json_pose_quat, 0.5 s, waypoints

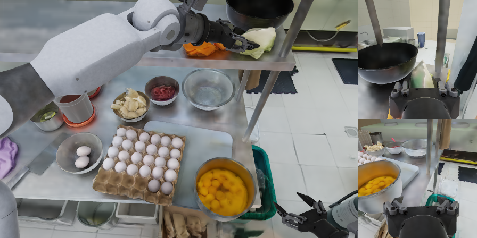R 298 -445 146, 76 34 -56, 38 -92 -3, 89. L 617 -288 495, 39 -83 -40, -91 -42 0, 55. Camera 58 -122 882, 58 4 -81, 6 -100 0
{"right": {"position": [0.298, -0.445, 0.146], "rotation": [0.107, -0.868, -0.165, -0.455], "gripper": 0.089}, "left": {"position": [0.617, -0.288, 0.495], "rotation": [0.293, 0.706, -0.451, 0.462], "gripper": 0.055}}

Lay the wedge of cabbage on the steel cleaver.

{"right": {"position": [0.298, -0.444, 0.146], "rotation": [0.106, -0.869, -0.166, -0.455]}, "left": {"position": [0.605, -0.282, 0.538], "rotation": [0.293, 0.706, -0.450, 0.462], "gripper": 0.014}}
